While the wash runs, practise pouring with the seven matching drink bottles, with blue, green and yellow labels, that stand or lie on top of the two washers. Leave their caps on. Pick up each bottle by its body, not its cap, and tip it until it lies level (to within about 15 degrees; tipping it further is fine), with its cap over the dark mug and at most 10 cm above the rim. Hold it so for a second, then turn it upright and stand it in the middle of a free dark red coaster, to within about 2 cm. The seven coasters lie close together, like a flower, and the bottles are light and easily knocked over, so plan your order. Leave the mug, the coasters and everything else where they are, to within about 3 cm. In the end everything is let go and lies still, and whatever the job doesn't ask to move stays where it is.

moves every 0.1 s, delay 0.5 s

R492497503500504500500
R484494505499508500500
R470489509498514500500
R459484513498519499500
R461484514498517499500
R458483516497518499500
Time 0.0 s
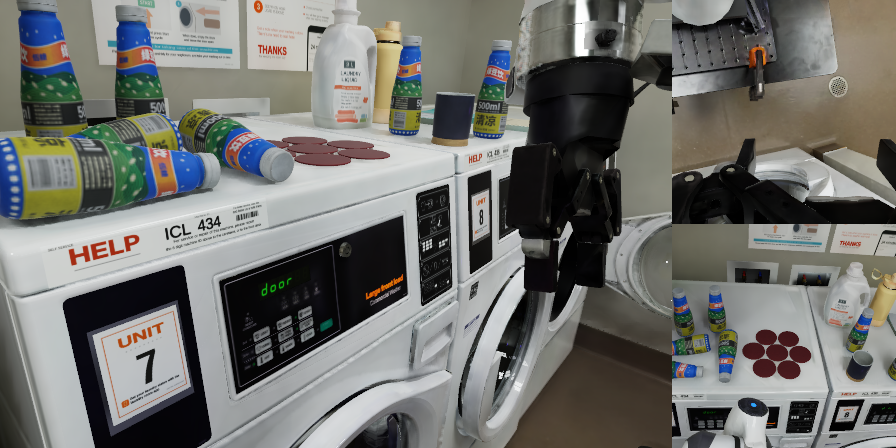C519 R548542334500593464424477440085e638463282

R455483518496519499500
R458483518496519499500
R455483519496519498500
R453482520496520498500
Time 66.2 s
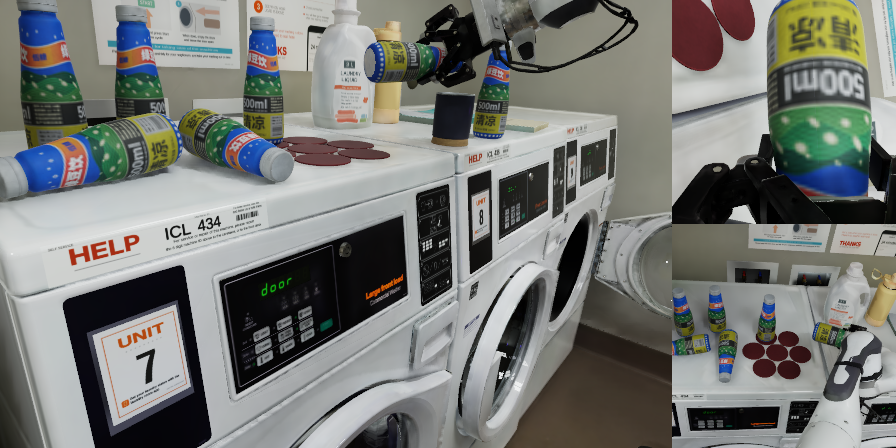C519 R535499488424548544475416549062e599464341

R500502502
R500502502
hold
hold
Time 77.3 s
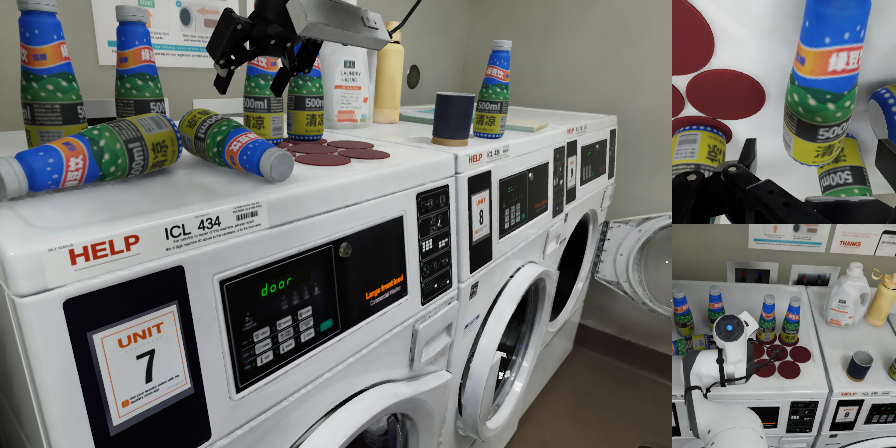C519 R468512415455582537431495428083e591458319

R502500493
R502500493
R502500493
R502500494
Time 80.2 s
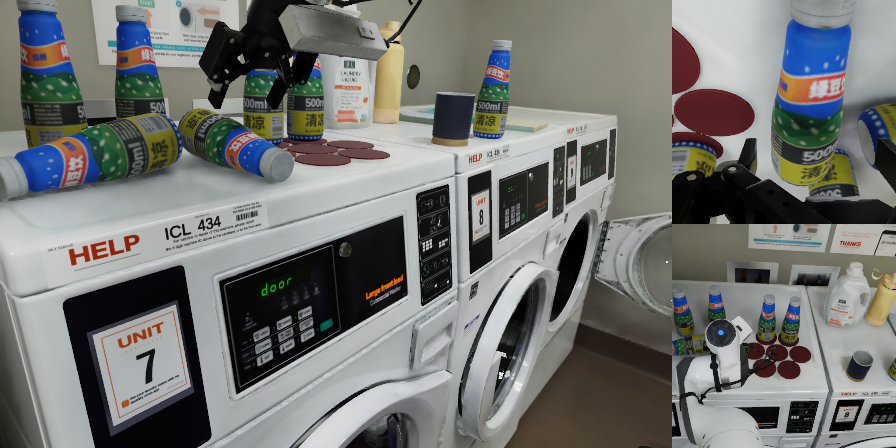C519 R467517411457583537431497428083e591458318

R495511505
R496506504
R497504503
R498502503
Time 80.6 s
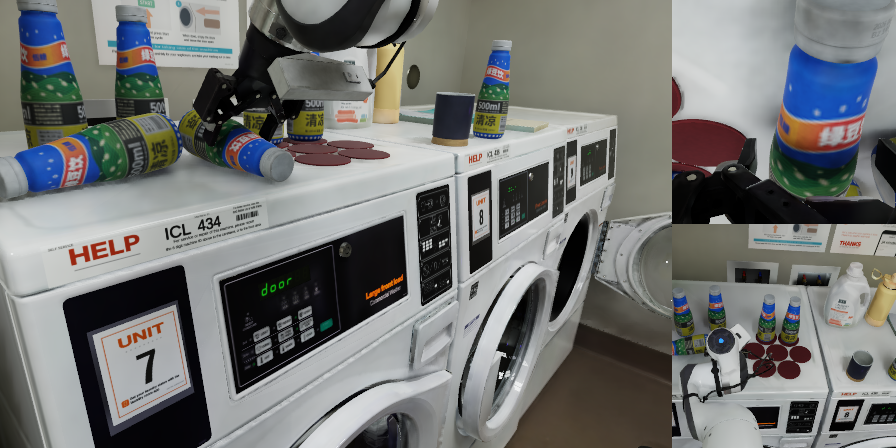C519 R464529413458583536431497427083e587459321

R498501503
R498501503
R498501503
R498501503
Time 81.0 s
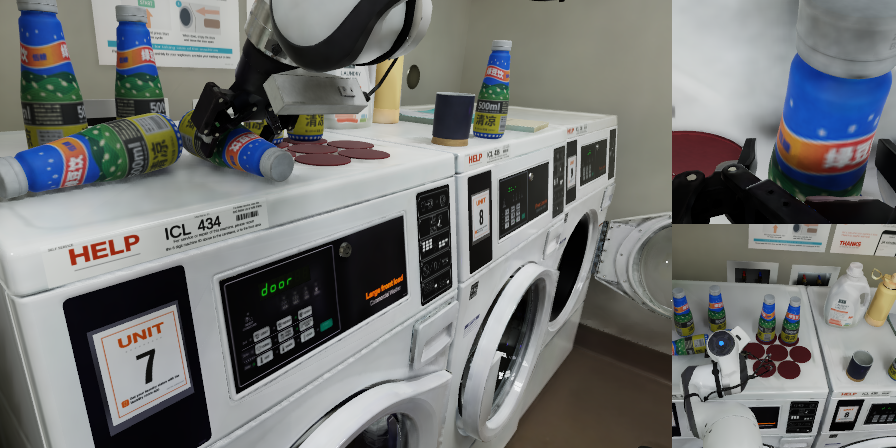C519 R463532413458583536431497427083e585460323

R498501502
R498500502
R498499502
R498499501500500500460
R498498501500500500460
R498498501500500500460
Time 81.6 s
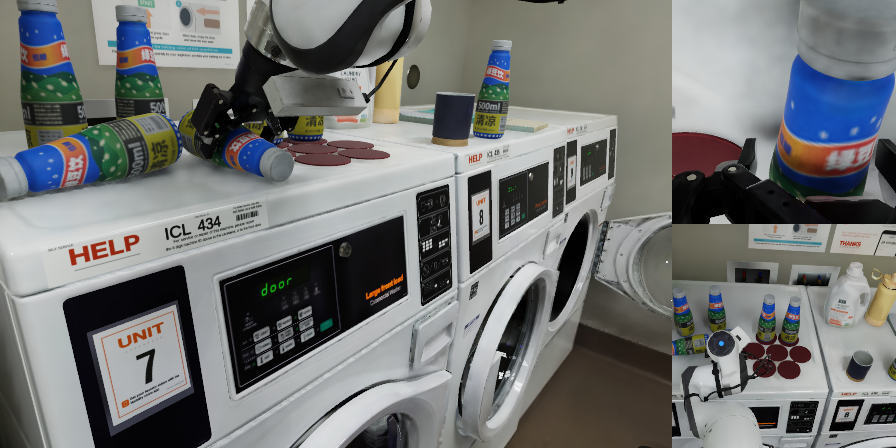C519 R463533414458583537431497428083e585460323

R499499501500500500460
R500500501500500500460
R500500500500500499460
R500500500500500499460
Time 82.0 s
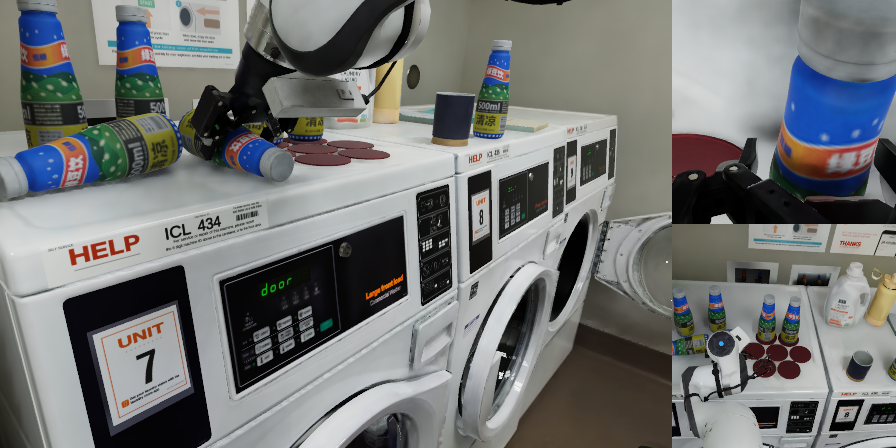C519 R463533414458583537431497428077e585460323

R500500500500500499460
hold
hold
hold
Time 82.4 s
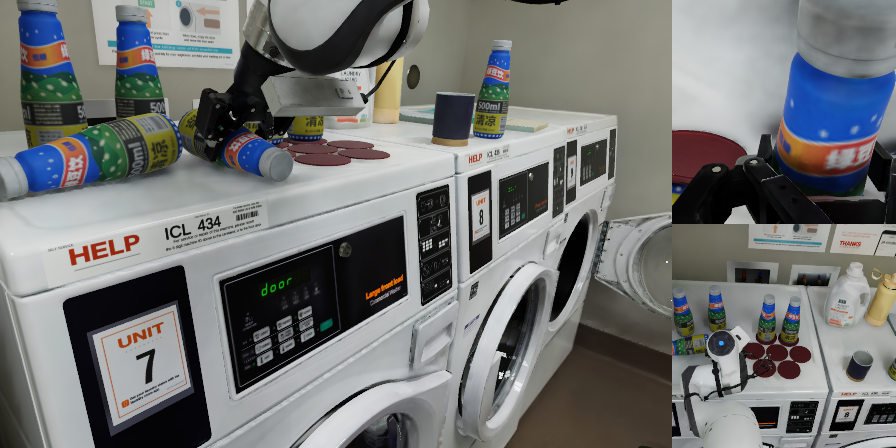C519 R463532414458583537431497428063e585461323

hold
R501493499
R501486499
R501472499
R501461499
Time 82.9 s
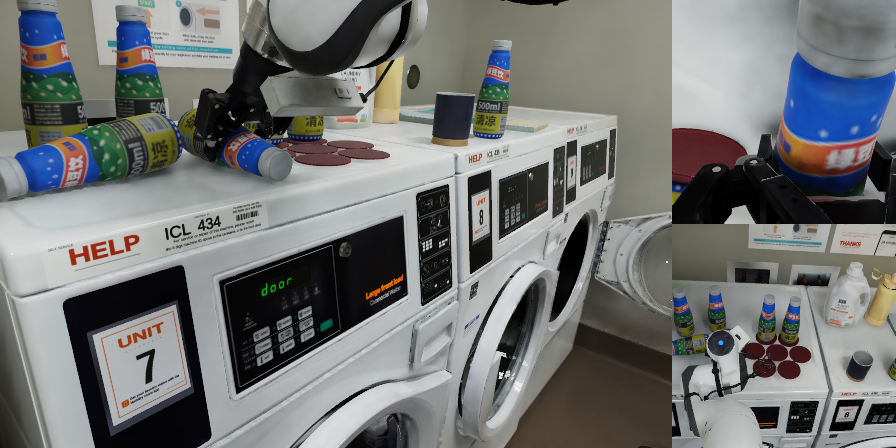C519 R463532414458583537431498428063e584461323

R502467498
R503477497
R504489496
R503497496
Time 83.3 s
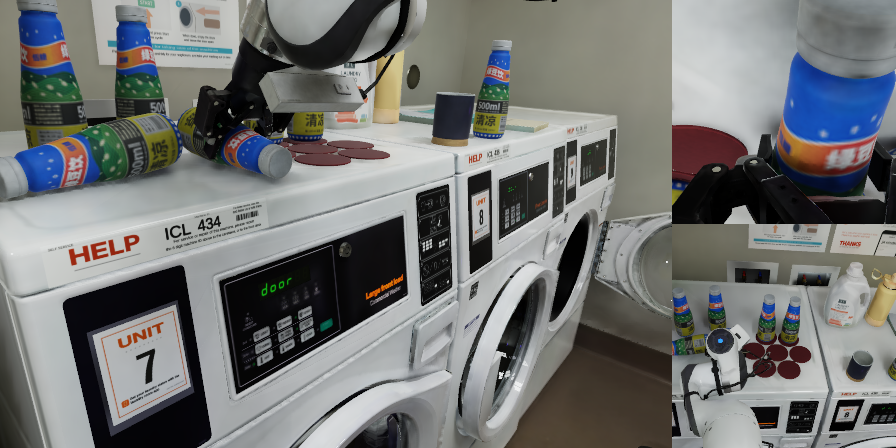C519 R462531415459583537431498428063e585461323

R503499496
R502499496
R502499496
R502500496
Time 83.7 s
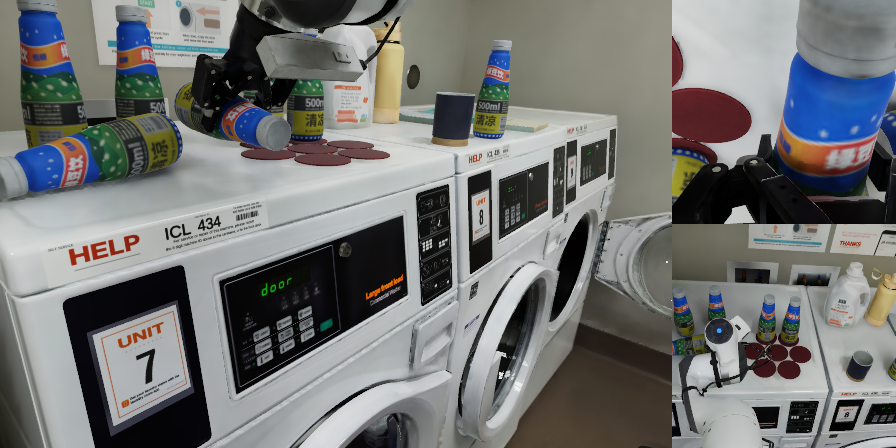C519 R462522415459583538430498428063e585460323

R502501497
R502502497
R502502498
hold
hold
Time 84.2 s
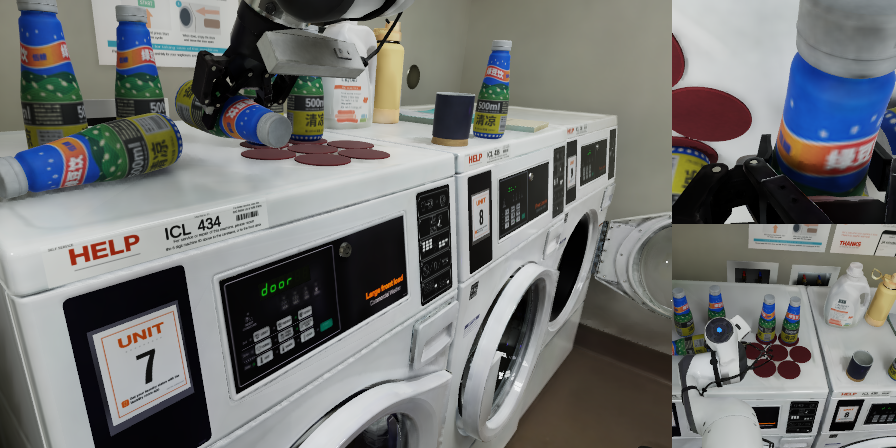C519 R462522415459583537430498428063e586460322

hold
hold
hold
hold
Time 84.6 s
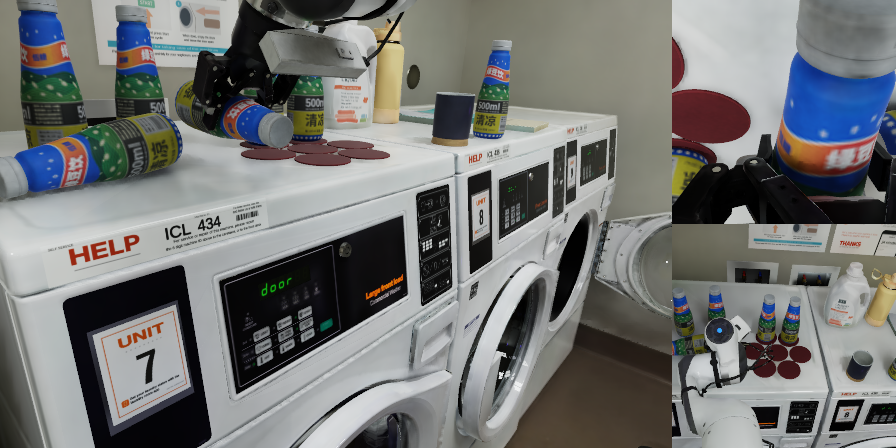C519 R463522414459584537431498428063e586460322

R508496506501497500490
R517492510502494499490
R530487516503491497490
R539484520504489496490
R542484519504489495490
R544485519504488495490
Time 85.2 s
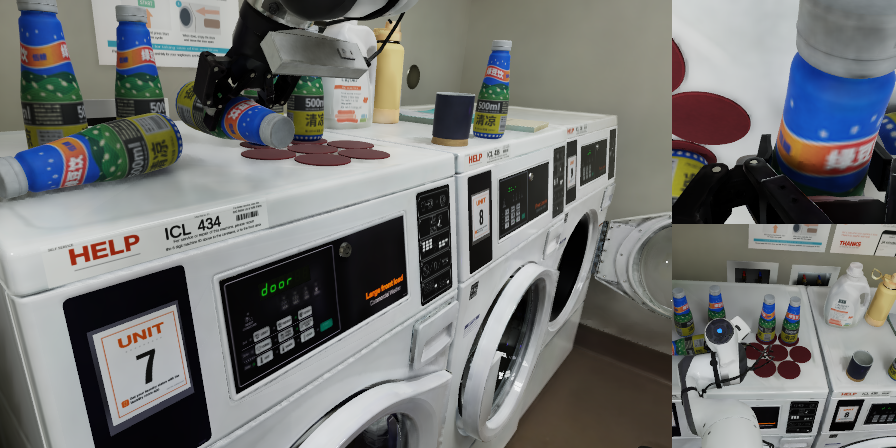C519 R463522414459584536431498427063e587460322

R544486519504488494490
R544487520504487494490
R532491514502491495490
R531492515503491496490
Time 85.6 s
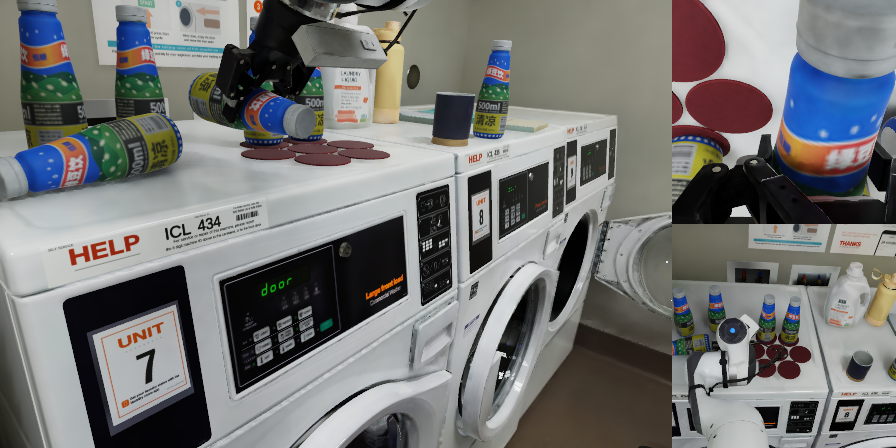C519 R470519418457583535438501422063e590459321

R532491518503490496490
R536490522504488495490
R530492518503491496490
R529491521503491496490
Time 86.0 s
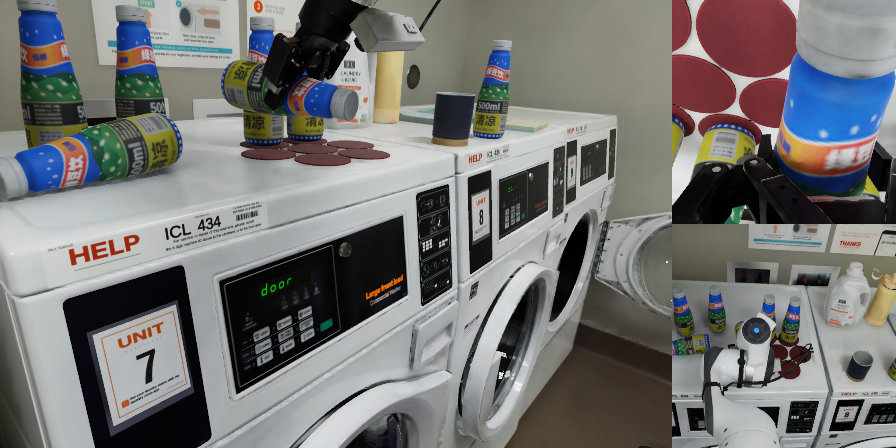C519 R482514425457584534448508415063e595457319

R529490523503491496490
R532488528504489495490
R524489524503492496490
R524488528503492497490
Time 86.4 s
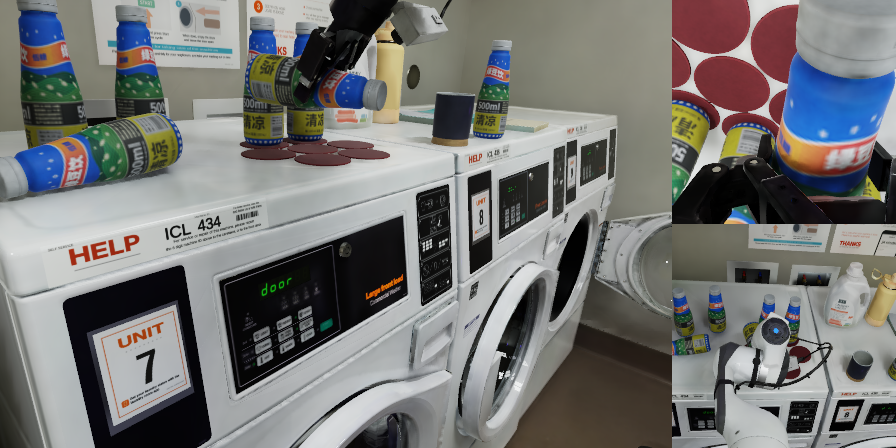C519 R491511430456584533458513410063e598456318

R523488530504491497490
R527488536504489496490
R520491531503492497490
R518491536504492496490
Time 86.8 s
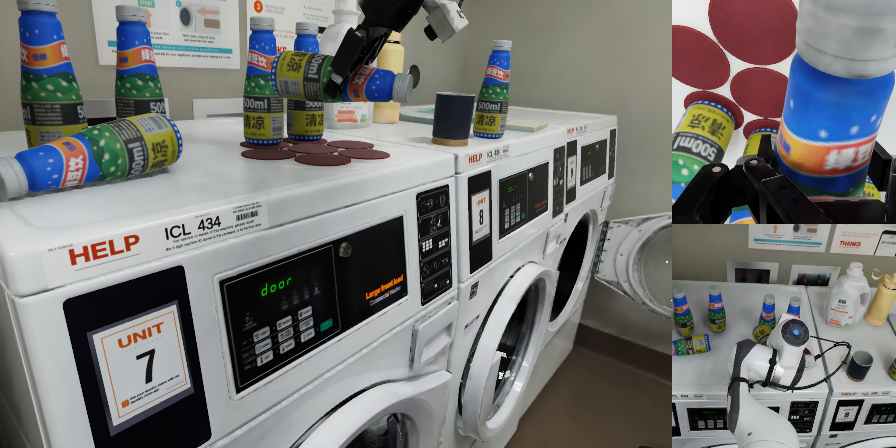C519 R501509436456584532467518407063e600456318

R517492540504491496490
R519492545505490496490
R514494539503493497490
R515494542504492497490
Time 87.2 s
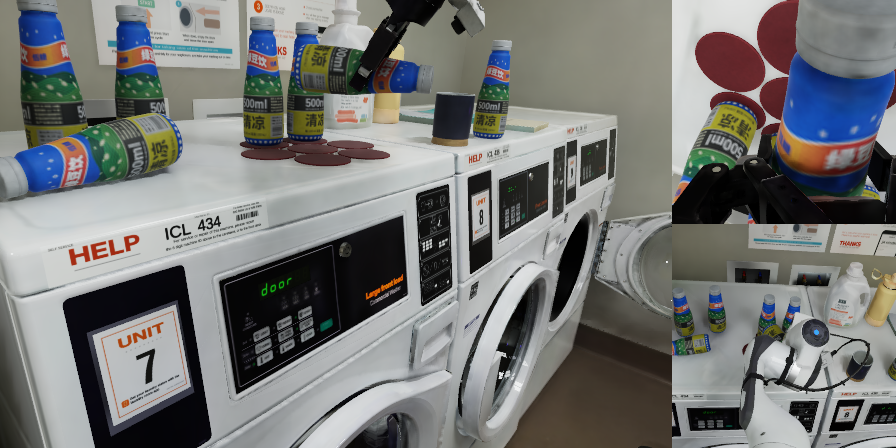C519 R509506442455584532476523406063e601456319

R515494544505491496490
R517493549506490496490
R513495541504493497490
R512496544504492497490
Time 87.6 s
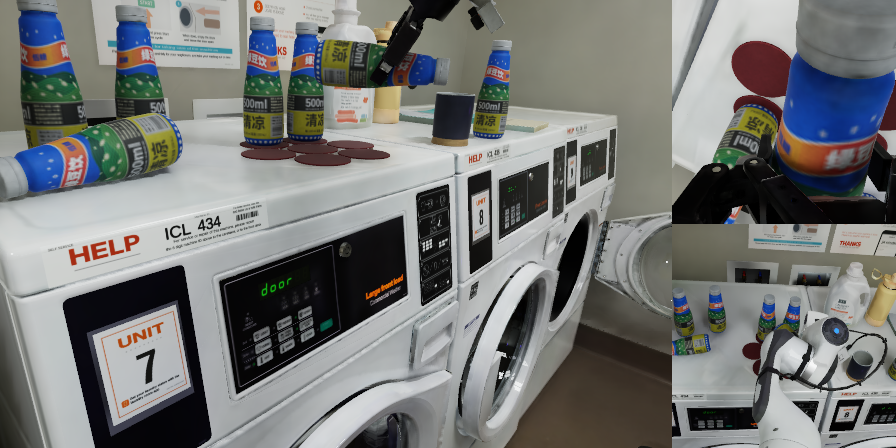C519 R516503450454583531485528405063e600457323

R512496546505491497490
R514496552506490497490
R511497544504493497490
R510498545504493497490
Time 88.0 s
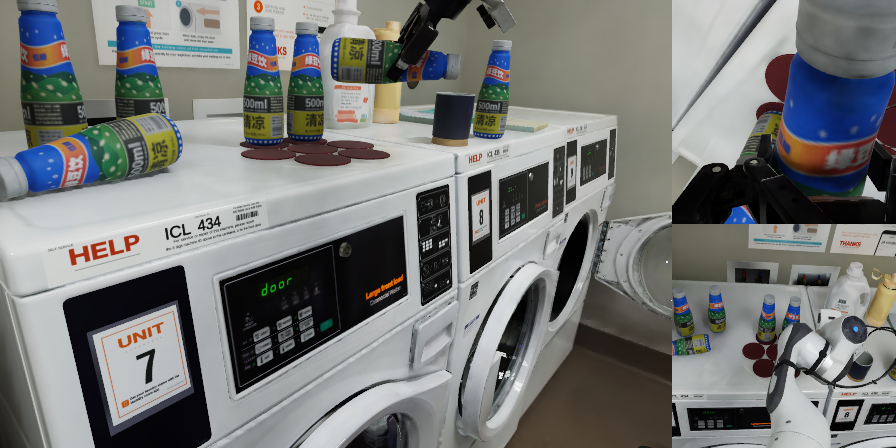C519 R522502459453582532494533406063e598459328

R508499544505493497490
R507498544505492497490
R506500538504494498490
R505500535503495498490
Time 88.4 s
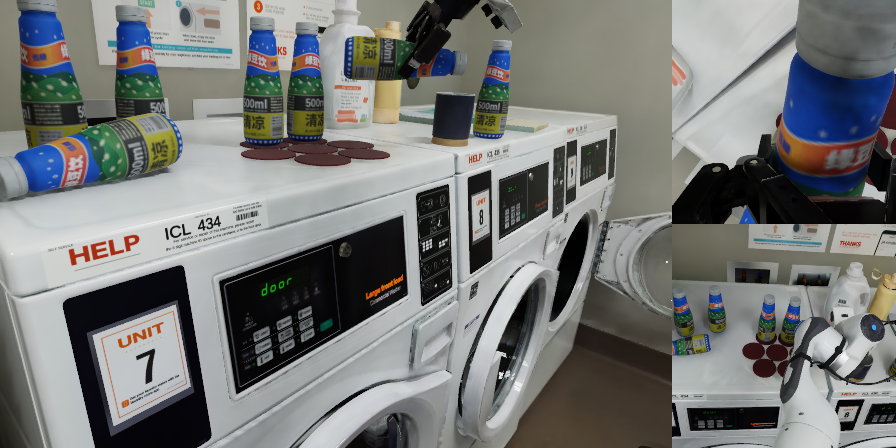C519 R527500469451581532502538408063e596461334

R503501531503495498490
R502501528503496498490
R501501525502496499490
R501501522501497499490
